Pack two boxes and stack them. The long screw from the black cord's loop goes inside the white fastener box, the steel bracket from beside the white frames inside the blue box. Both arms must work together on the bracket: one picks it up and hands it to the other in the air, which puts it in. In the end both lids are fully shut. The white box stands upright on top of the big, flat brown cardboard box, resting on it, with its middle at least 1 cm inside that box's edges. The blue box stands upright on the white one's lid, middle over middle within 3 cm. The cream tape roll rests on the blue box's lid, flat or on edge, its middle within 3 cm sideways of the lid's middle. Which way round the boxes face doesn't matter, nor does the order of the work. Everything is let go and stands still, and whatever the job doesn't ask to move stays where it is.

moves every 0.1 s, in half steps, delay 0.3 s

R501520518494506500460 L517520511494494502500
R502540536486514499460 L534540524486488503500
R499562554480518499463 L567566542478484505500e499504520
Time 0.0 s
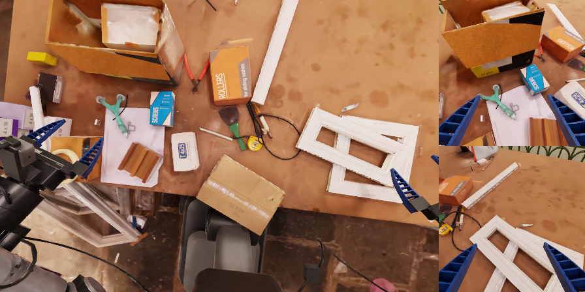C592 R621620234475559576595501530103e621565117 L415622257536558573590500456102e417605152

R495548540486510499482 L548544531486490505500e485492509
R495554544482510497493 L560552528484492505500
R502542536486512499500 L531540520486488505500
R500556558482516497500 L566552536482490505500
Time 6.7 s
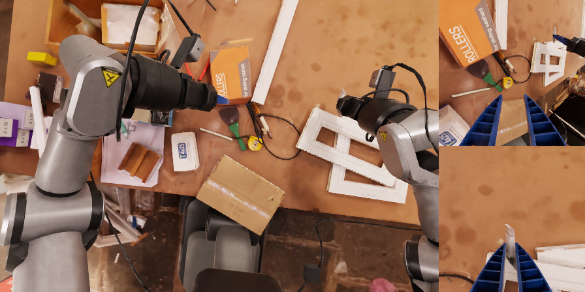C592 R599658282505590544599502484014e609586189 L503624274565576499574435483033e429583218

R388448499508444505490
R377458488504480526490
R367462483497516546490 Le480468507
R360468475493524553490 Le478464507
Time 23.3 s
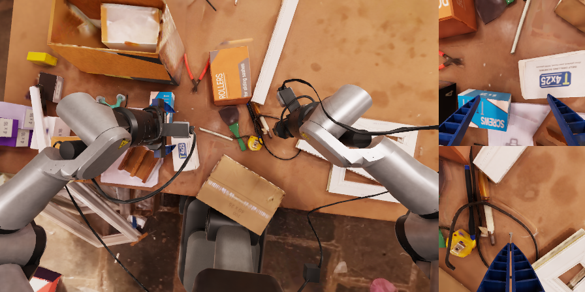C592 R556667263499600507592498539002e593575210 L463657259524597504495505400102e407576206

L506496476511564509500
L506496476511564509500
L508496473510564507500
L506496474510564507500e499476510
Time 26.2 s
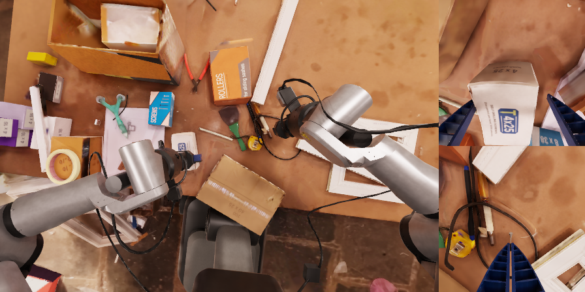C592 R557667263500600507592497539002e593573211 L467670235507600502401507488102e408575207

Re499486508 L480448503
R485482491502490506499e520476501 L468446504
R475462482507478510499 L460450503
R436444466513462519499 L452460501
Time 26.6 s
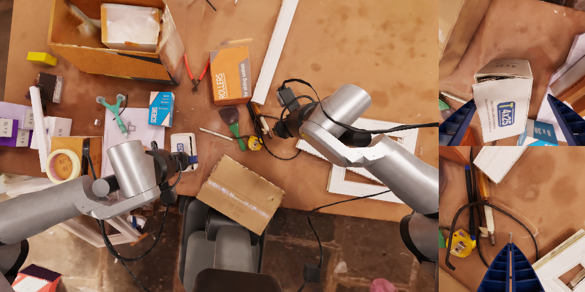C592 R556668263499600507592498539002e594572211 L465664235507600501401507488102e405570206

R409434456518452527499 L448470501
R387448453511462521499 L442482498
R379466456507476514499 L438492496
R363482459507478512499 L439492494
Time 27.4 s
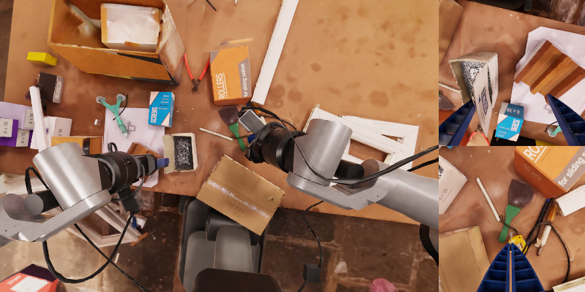C592 R522653251476596517570505571002e595569212 L445652234507600501401507488102e394552195

R363502463505480510499 L474482464
R373502464505482508499 L484498471
R380502468505484508499 L493502486
R412502476502488506499e436514496
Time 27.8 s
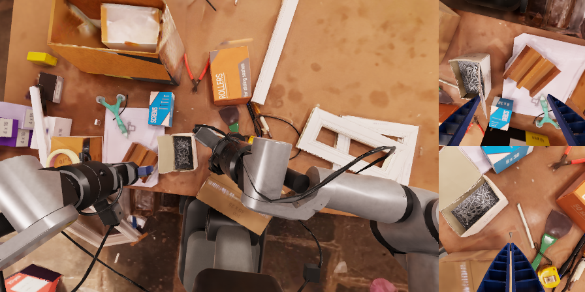C592 R494652245466593517559507580002e579576215 L437642229507600502401507488102e392540188

R441502480500490504499e456508495
R473502490
R490502495
R498502496
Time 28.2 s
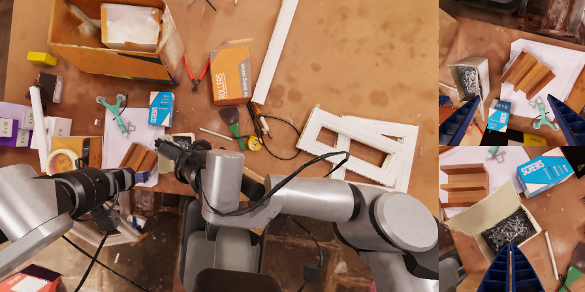C592 R473652240460590516551507586002e564578215 L436642226507600502401507488102e391537186

R498502494
R498502494
R498502494
R498500496
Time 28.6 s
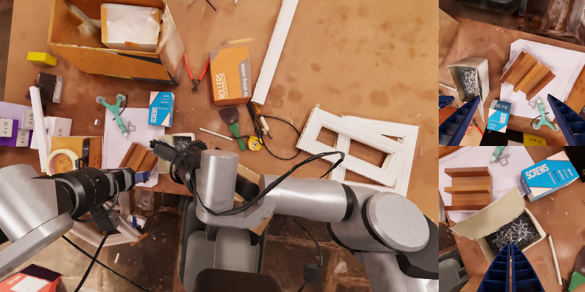C592 R471653240459590516550507586002e562579215 L436642226507600502401507488102e391537186

R500500496
hold
hold
hold
hold
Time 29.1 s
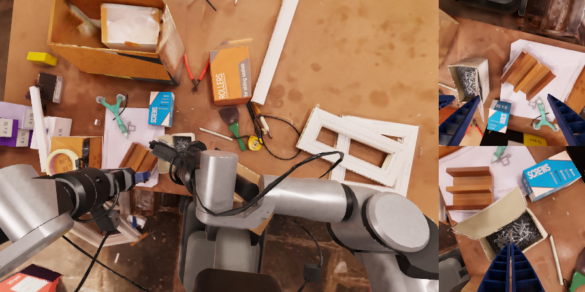C592 R471653239459590515549508587002e562579215 L436642226507600502401507488102e391537186

R496524506
R491548511
R494566506
R498570500
R502556498
R502538498
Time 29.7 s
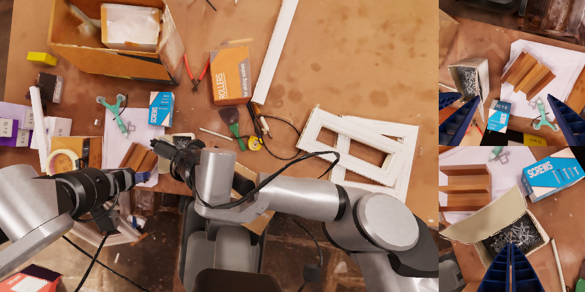C592 R470659241459590515549508587002e560581213 L436642226507600502401507488102e391537186

R500516500500500500514
R500506498500500500514
R498500498500500500510
hold
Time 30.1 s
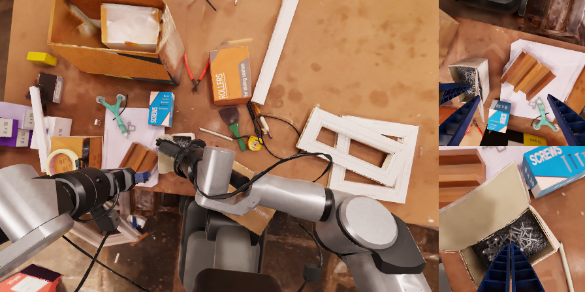C592 R470668241459590515549508587004e558584211 L436642226507600502401507488102e391537186

hold
hold
hold
hold
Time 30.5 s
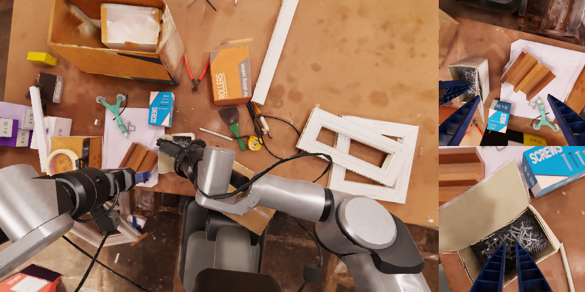C592 R470669241459590515550508586015e558585211 L436642226507600502401507488102e391537186

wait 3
R504474500
R508448497
R530416504502502502500
R554398504502504502500
R591422514504510502514 L489514517
R618452520506516502514 L478530533
R638472521504518498518 L476550538
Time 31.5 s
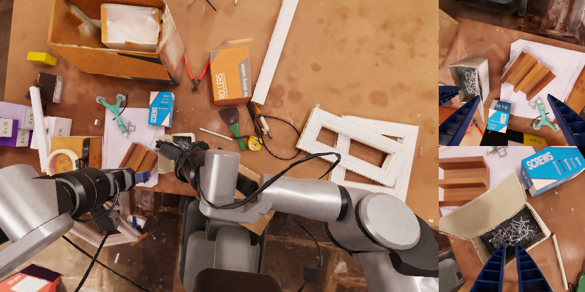C592 R474657240460590515551508586015e565581213 L436642226507600502401507488102e391538186

R636472519502516500512 L482564535
R636472519504518500517 L522546523
R636474519504518500512e611484443 L557524512
R633474517504518502516e604482435 L579500515
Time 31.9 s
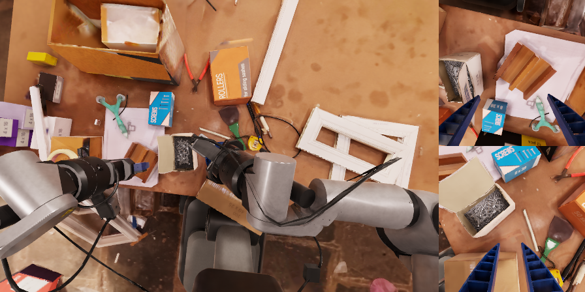C592 R498647243462590522559506580035e587575212 L432650232507600502401507488102e392544189

R635474517502520502511 L583486515
R635472517504518500516 L584496521
R636472521506518500512 L582512523e535564540
R638474519504518500516 L565532514e534564532
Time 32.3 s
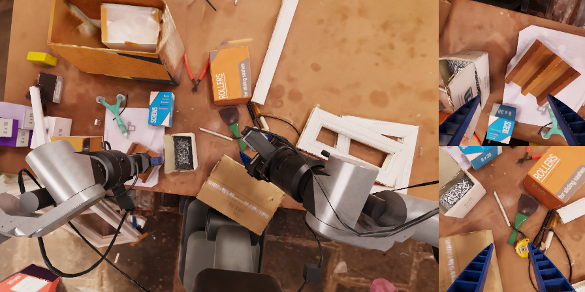C592 R525641247465589529569504572056e609570201 L443654235506600501401506487102e395554196

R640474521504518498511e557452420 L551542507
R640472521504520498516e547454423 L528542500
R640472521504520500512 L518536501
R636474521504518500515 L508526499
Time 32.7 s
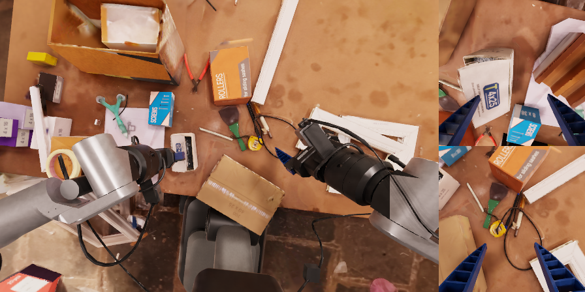C592 R553636250468588535577502564076e625559187 L458658238507600502401507488102e401565203

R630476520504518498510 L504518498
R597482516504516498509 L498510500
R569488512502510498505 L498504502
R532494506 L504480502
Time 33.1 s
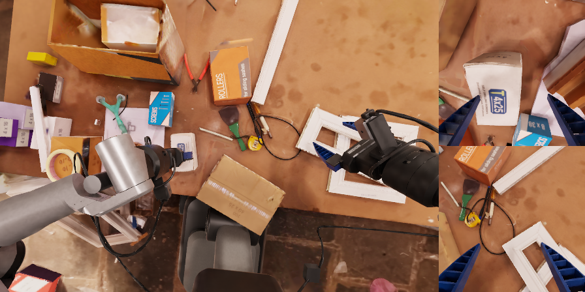C592 R576631253471587540583502556093e632549174 L461664238507600501401507488102e404571205

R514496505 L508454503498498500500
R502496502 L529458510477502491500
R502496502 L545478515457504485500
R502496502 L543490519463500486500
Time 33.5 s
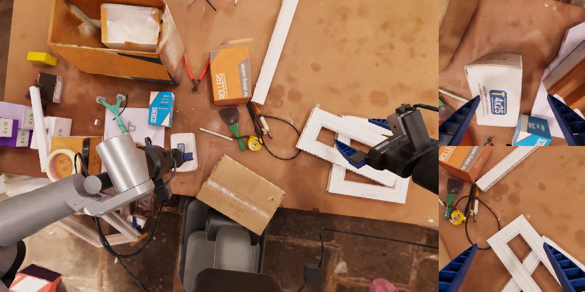C592 R590629255475587542587500550102e633544170 L462662237507600500401506487102e405571206

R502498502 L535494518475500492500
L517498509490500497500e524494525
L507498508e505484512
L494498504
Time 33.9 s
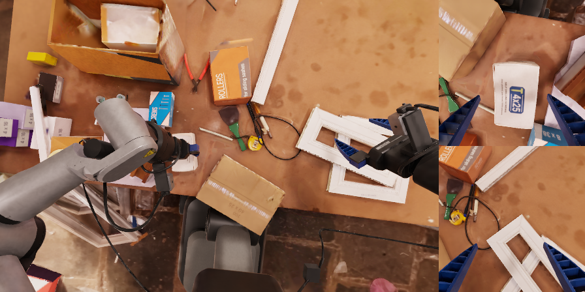C592 R590628255476587543587500549102e633544169 L469658238514596475401511488102e412572213

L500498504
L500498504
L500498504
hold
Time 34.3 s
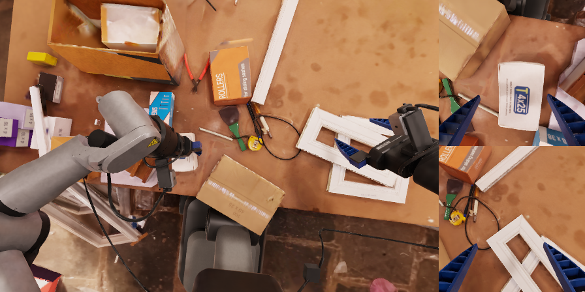C592 R590628255476587543587500549102e633543169 L471658238515595473402512488102e415571215

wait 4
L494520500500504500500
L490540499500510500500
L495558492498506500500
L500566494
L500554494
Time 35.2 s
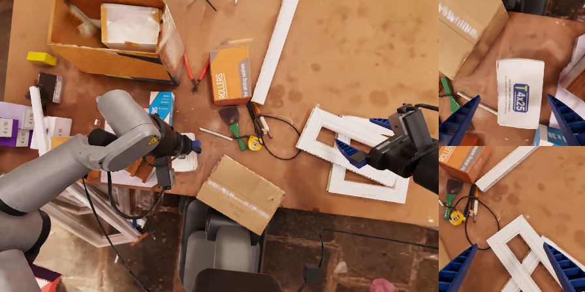C592 R590628255475587543587500549102e633543169 L470659239515595473401512489102e415571215

L500538494e514510505
L502520496500500500460e508500505
L502506498500502500460
L504500500500500500460
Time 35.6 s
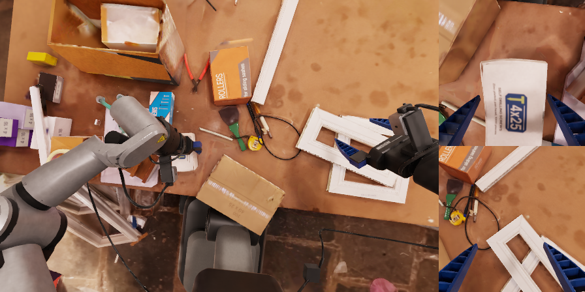C592 R590628255476587543587500549102e633543169 L469672239514595472401512491102e418577215

L500500500498500500460
L500500500498500500460
L500500500500500500460
hold
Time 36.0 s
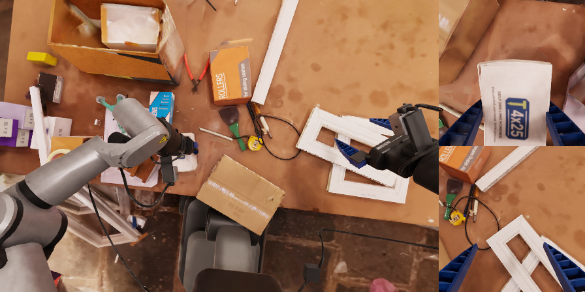C592 R590628255476587543587500549102e633543169 L470673239515595472401512491076e419577216

L500474500
L500450500
L514424499500486500490
L524412494502470500490
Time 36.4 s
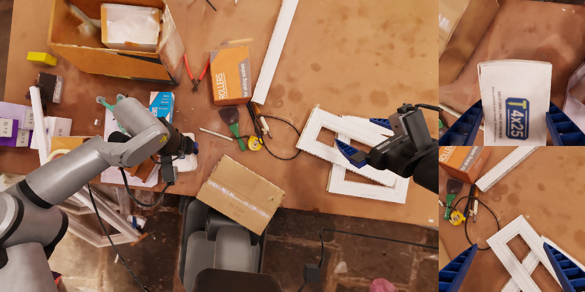C592 R590628255476587543587500549102e633543169 L469673238514595472401512491076e419576216

L533418486502454500490
L539428481500442500490
L554444470500442498490
L562456464500440500490
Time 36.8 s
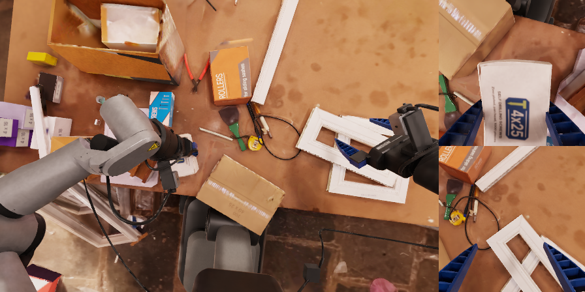C592 R590628255476587543587500549102e633543169 L471661237516595473403511479076e414570215

L558472462500440500490
L552484469500442498490
L552494465498440498490
L558498460498440498490
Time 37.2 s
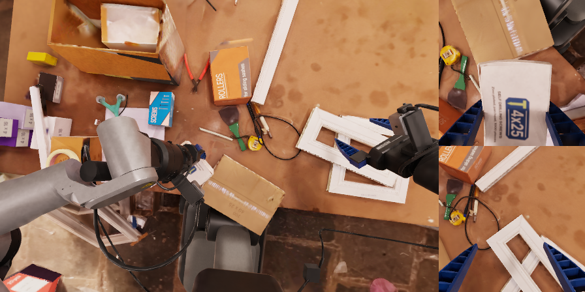C592 R590628255476587543587500549102e633543169 L482649230526595484427508432076e409565212

L561502456498446498490
L559506456498452498490
L548504465498466498490
L534502474498478498490
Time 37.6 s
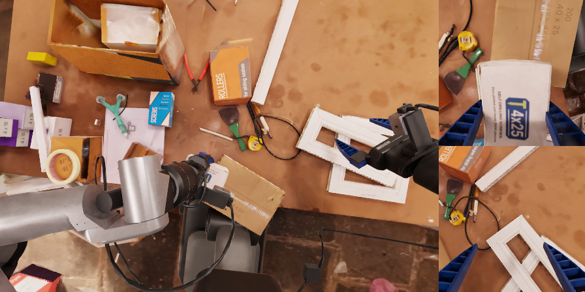C592 R590628255476587543587500549102e633543169 L492648224530595497467508406076e409568212

L517500489500490498490
L508498493
L504498498
L504498498
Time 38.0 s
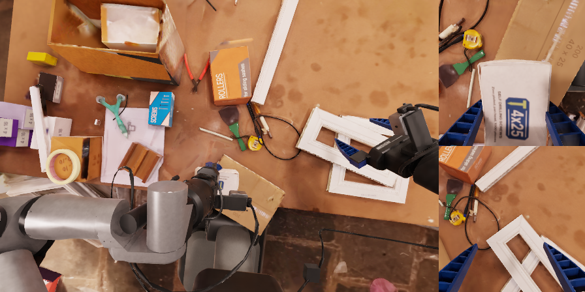C592 R590628255476587543587500549102e633543169 L500649218530595504491507401076e415576213

L504498498
L504498498
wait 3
L522510499
L544522495
L552532495
L550536497e554520523
L526532500e533502520
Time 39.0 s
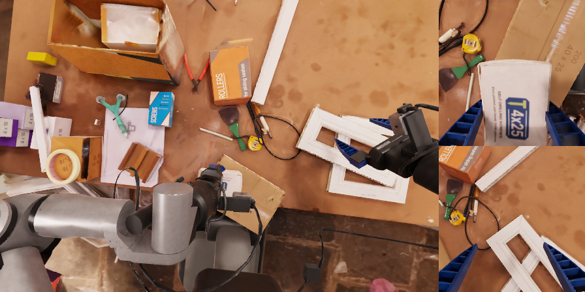C592 R590628256476587543587500549102e633543169 L504650217531595504491507401076e417579214

L506524504
L496514504500500502528
L498504502500500502528
L496502502500500502523
